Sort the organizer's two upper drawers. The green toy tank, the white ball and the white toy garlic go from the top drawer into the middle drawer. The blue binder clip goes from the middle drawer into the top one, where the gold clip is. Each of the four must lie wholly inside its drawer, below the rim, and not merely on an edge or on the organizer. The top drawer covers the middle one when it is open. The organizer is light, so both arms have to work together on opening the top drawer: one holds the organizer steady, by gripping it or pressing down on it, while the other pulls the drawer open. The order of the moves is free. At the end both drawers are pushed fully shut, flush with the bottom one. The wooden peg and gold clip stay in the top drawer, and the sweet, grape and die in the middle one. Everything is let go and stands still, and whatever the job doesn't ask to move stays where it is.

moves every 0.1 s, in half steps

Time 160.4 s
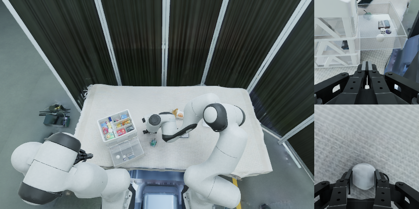C556 R484805398489596525590500543030e573671352 L394772340576558529536500407001e416642289

R498450500
R500406500
R504372500
R510352502
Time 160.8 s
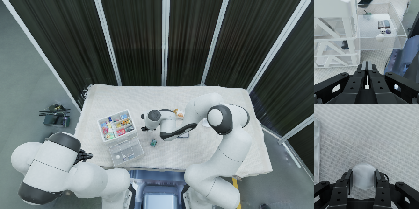C556 R481792398486596523591503542030e575665346 L394772340576558529536500407001e416642289

R516346499504496494490
R517360487504496492490
R513372475504496494490
R506406454502492494490
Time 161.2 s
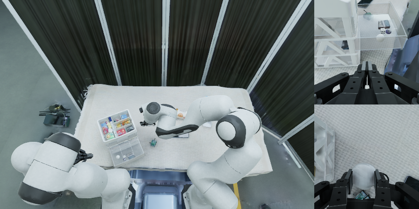C556 R482770395488596525591500542030e577654330 L394772340576558529536500407001e416642289

R497430436500488496490
R493456440498486500490
R487470433498486502490
R482476427496486504490
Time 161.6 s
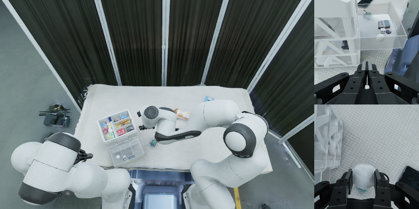C556 R481765385490596526588497547030e580650322 L394772340576558529536500407001e416642289

R478474417496484504490
R479474439496488506490
R469470437494490508490
R459468438494490510490
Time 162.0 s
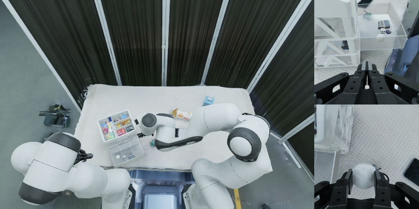C556 R479765374490596525584495554030e581649320 L394772340576558529536500407001e416642289

R453468434494490510490
R435468435496488510490
R421472440496488508490
R411474448496488508490
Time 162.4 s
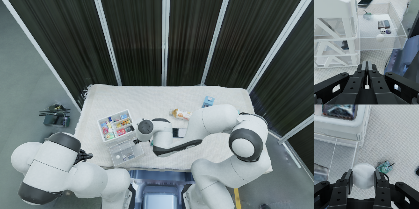C556 R472764363487596524580496560030e580649320 L394772340576558529536500407001e416642289

R400476457496490508490
R393476473496490506490
R385478486498490506490
R406480501500494506490
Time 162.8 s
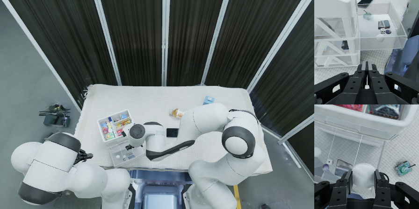C556 R461764355484597520577499564030e573649323 L394772340576558529536500407001e416642289

R402482503502490504490
R400484499504490504490
R392486495502486504490
R406514499504488504490
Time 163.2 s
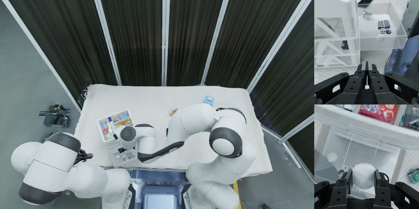C556 R450765351484597519574500567030e561648324 L394772340576558529536500407001e416642289

R424538506504490504490
R447540515504494504490
R463548518504496504490
R469546518502498506490
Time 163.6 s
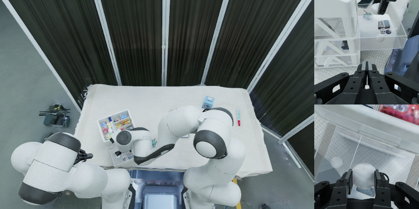C556 R445774351484597519572498569030e549648323 L394772340576558529536500407001e416642289

R473544515502500506490
R475542511502500506490
R472536505500500506490
R468532502496498506490
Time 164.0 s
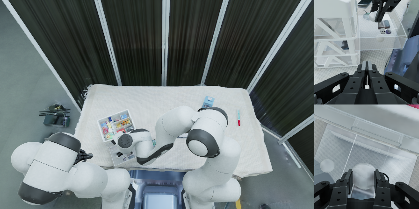C556 R446781353484596522573496569030e545650325 L394772340576558529536500407001e416642289

R466530500494498506490
R466528500494498506490
R466520500494498506490
R468520500494498506490
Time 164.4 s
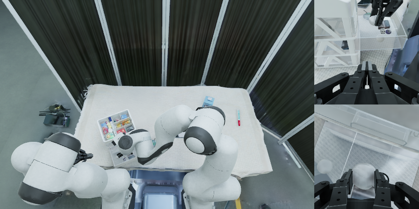C556 R446784352484596522572496569030e543651327 L394772340576558529536500407001e416642289

R468520500494498506490
R468524502494498506490
R468524500494498506490
R468520500494498506490
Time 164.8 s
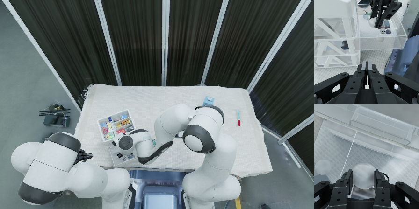C556 R446786353484596522572496569030e543652329 L394772340576558529536500407001e416642289

R470516499494498506490
R470512499496498506490
R470508501496498506490
R470508499496498506490
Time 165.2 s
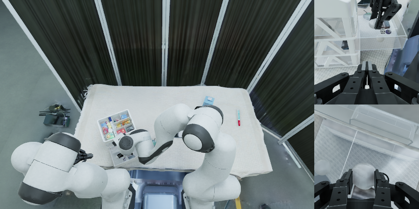C556 R446787353483596522572497569030e542653330 L394772340576558529536500407001e416642289

R470508499496498506490
R474508499496498504490
R482508499
R490506500
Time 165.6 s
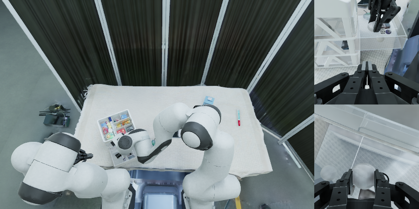C556 R442787352481596520572500570030e541655333 L394772340576558529536500407001e416642289

hold
hold
R504496502
R504496502
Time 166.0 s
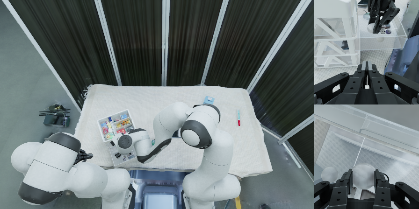C556 R442788352481596519572501570030e541656334 L394772340576558529536500407001e416642289

R504496502
R504496502
R504496502
R504496502
R504496502
R504496502
R504496502502500500514
R504496502502500500513
R504496500502500500513
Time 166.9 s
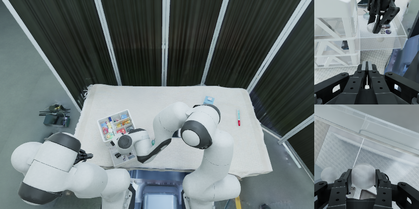C556 R442788353481596520572500570034e541656334 L394772340576558529536500407001e416642289

R504498500500500500509
R504500498
R504502496
R506502496
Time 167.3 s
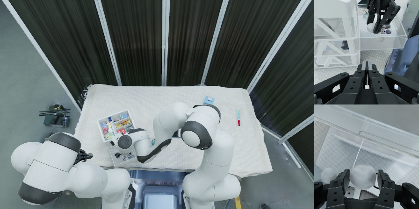C556 R442787353481596520572499570043e541655333 L394772340576558529536500407001e416642289

R504502496
hold
hold
hold
R500474500
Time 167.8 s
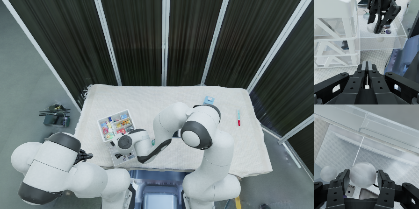C556 R442788352481596520572499570043e541655333 L394772340576558529536500407001e416642289

R500452500
R502414502
R506386504502496498500
R510370506502480494500
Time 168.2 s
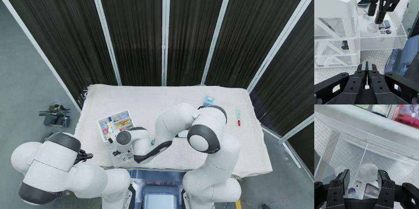C556 R440778352479596517572503570043e546651329 L394772340576558529536500407001e416642289

R512366507504466492500
R518376505502456492500
R518380501496452494500
R526404495488450499513
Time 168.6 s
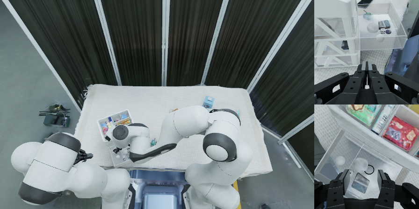C556 R444759352484597520555492583043e558647321 L394772340576558529536500407001e416642289

R529422485482448501513
R545444480480446503513
R557462475482446503500
R565474477484446505500
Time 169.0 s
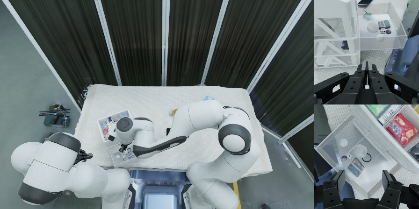C556 R451753351486598512534494594056e570650327 L394772340576558529536500407001e416642289

R569480479486446505500
R570480489488444505500
R570480497490444504500
R569478509492446504500
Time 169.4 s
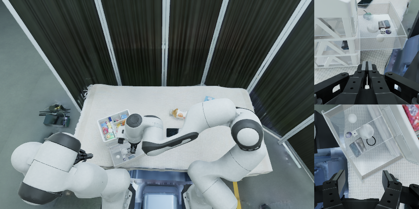C556 R464754349488599504505497600056e585658332 L394772340576558529536500407001e416642289

R569478517492446504500
R563478525494446504500
R560480531494446504500
R554482539496446504500
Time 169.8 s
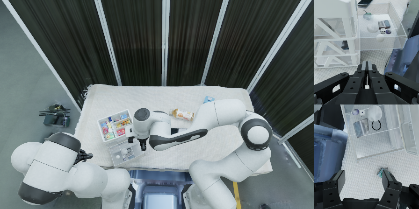C556 R475753353492600499478499597056e596665334 L394772340576558529536500407001e416642289

R550484548496446504500
R543486558496446504500
R537486568496446504500
R529494571496448504500
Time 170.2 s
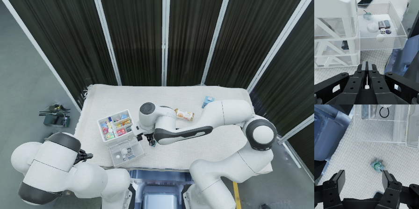C556 R484753360496600497452500588056e602670335 L394772340576558529536500407001e416642289

R523504569498448504500
R515532553498450504500
R506558540498452504500
R497556524496462504500
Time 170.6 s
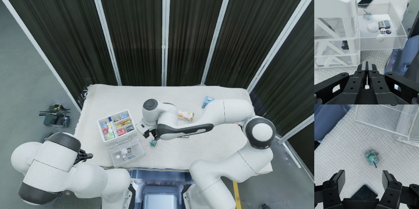C556 R489759367499600498433501574056e603674338 L394772340576558529536500407001e416642289

R487568513496464506500
R478574505498464506500
R476576501498466508500
R476584499498464508500
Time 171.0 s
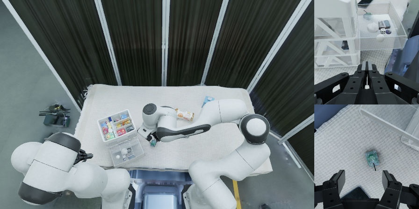C556 R490770369502600500421502562056e602677342 L394772340576558529536500407001e416642289

R476584499496464508500
R476580499496466508500
R476556499496476508500
R476548499496478508500
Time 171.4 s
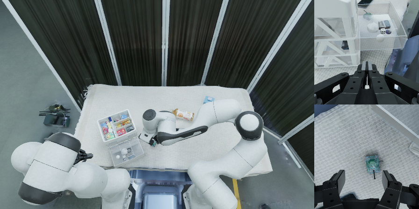C556 R490781368504600500413503550056e599679346 L394772340576558529536500407001e416642289

R474540501496480508500
R476540503496482510500
R476540501496484508500
R476536501496486508500
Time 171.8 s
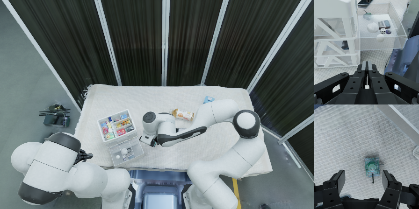C556 R490786369504600502410503543056e598681348 L394772340576558529536500407001e416642289

R476530499494486508500
R474528499494488508500
R474526501494488510500
R474528503496490510500
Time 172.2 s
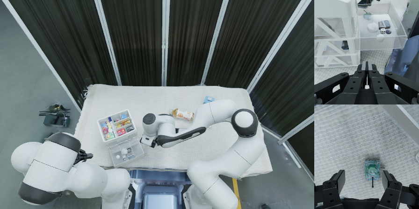C556 R490788368504600502408503539056e597682349 L394772340576558529536500407001e416642289

R476524503496490508500
R476520501494492508500
R476514499494494508500
R474510501494496508500
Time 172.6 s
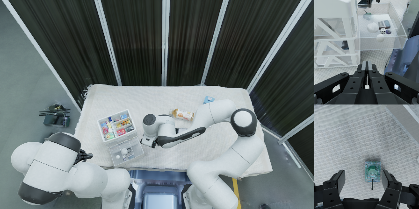C556 R490790368504600502407503537056e597683350 L394772340576558529536500407001e416642289

R474510503496496508500
R474510503496496508500
R478508503496498508500
R482506503494500506500
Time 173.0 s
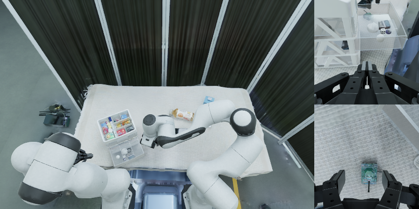C556 R488791368502600501406501535056e597685351 L394772340576558529536500407001e416642289

R488502505
R494500504
hold
R504498502
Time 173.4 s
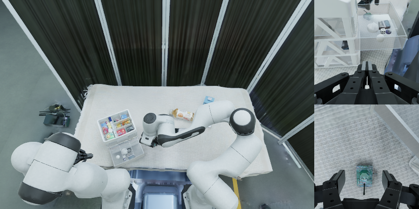C556 R486792368499600498407500536056e598688352 L394772340576558529536500407001e416642289

R506498500
R506498500
R506498500
R506498500
R506498502
R506498502
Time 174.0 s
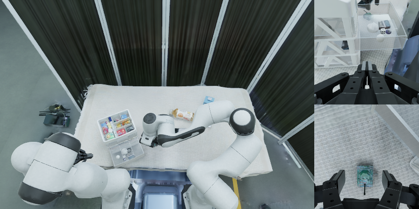C556 R486792368499600498406500535056e598688352 L394772340576558529536500407001e416642289

R504498502
R504496502
R504496502
R504498502
R504500500
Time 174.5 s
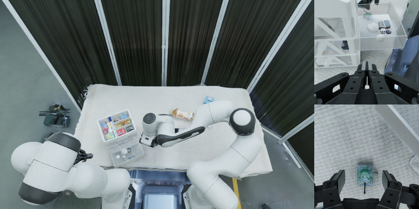C556 R487791369500600499406500535056e598688352 L394772340576558529536500407001e416642289

hold
hold
R500500496
R500500494
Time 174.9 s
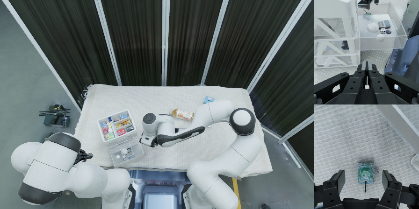C556 R487791369501600500406501535056e597687352 L394772340576558529536500407001e416642289

R498500494
R498500496
hold
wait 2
R498522502
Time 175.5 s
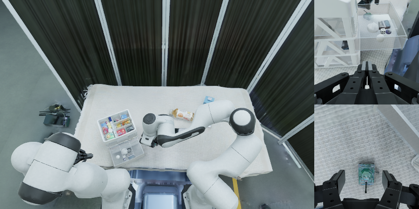C556 R487792369501600500406501535056e597687352 L394772340576558529536500407001e416642289

R498540506502504502500
R498546508
R496550508
R494546506
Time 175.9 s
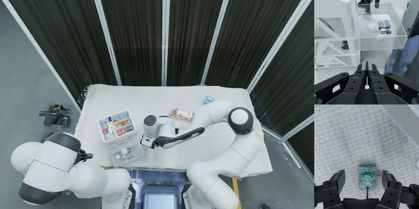C556 R488797369501600500407501537056e597688353 L394772340576558529536500407001e416642289

R492540508
R491536510
R491530512
R491528512
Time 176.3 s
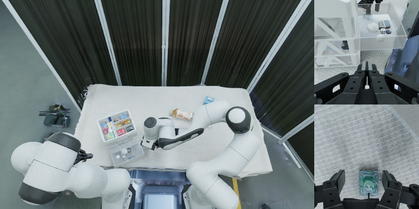C556 R488801368501600500407501537056e595689354 L394772340576558529536500407001e416642289

R491528512
R489530511
R489528511
R488524509
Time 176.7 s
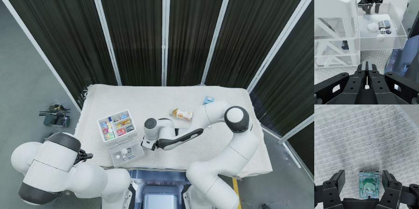C556 R489804369501600501407501537056e595689355 L394772340576558529536500407001e416642289

R486518509
R486514509
R486512509
R488512509
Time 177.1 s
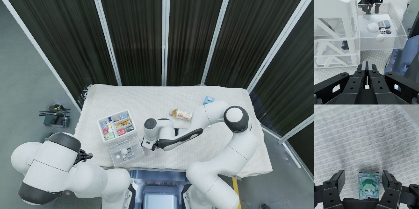C556 R488804369501600501407501537056e594690356 L394772340576558529536500407001e416642289

R488512509
R488510507
R490508502
R492506500
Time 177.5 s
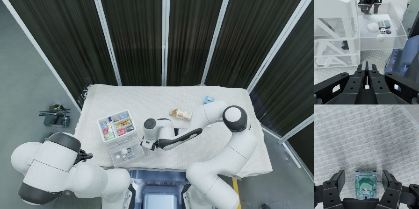C556 R488805370501600502407500537056e593690356 L394772340576558529536500407001e416642289

R494504498
hold
hold
hold
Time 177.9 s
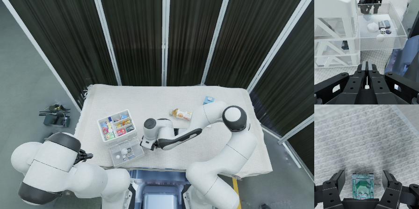C556 R486806370499600500407499537056e594692357 L394772340576558529536500407001e416642289

R504498502
R506498502
R506498502
R506498502
R506498502
R506498502
R504496502
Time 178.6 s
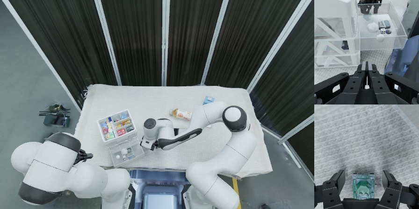C556 R487806370500600500407500537056e594692357 L394772340576558529536500407001e416642289

R504496500
R502496500
R502496500
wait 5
R502500498500500498460
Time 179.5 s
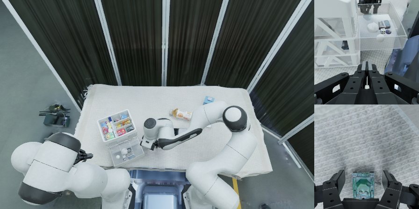C556 R487806370500600501407500537056e594692357 L394772340576558529536500407001e416642289

R502500498500500498460
R502500498500500498460
R502500498500500500460
R502500498498500500468
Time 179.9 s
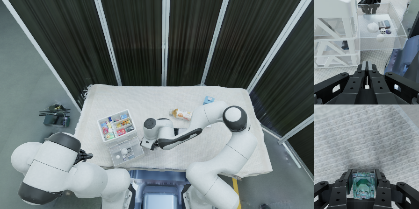C556 R487806370500600501407500537032e594692357 L394772340576558529536500407001e416642289

R502500498498500500468
R502500498500500500468
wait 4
R500474500
R500448500
R502402498
R504368500
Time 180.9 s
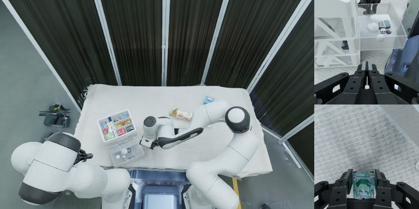C556 R486800369499600500407499538032e595690355 L394772340576558529536500407001e416642289

R508348500
R510344500
R502354494
R492366490
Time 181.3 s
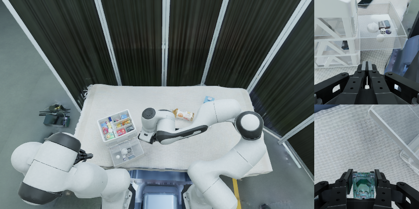C556 R486777369500600501407499538032e600681347 L394772340576558529536500407001e416642289

R469398477
R446426471
R441450473
R429466471
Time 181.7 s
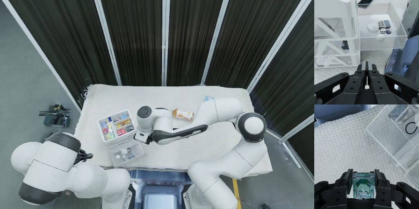C556 R481763363499600501406499535032e598677345 L394772340576558529536500407001e416642289

R418474468498502498490
R410476464
R427480476
R423486480
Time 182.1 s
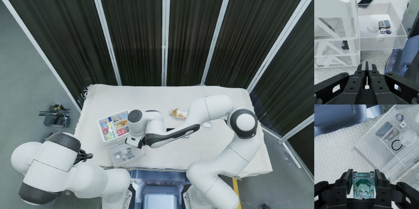C556 R470761356499600501406499534032e588675349 L394772340576558529536500407001e416642289

R419490484498506498490
R419498488498506498490
R420504494498506498490
R438516501
